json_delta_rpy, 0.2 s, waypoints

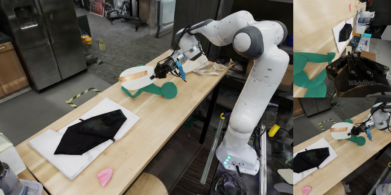R 528 -116 200, 54 70 -46, 18 43 88, 3. Camera 132 776 838, 34 -70 -63, -90 -44 1

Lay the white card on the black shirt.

{"arm": {"position": {"x": 11.9, "y": 48.4, "z": 8.4}, "rotation": {"roll": 2.5, "pitch": -1.3, "yaw": -1.0}, "grip": 0.00}}
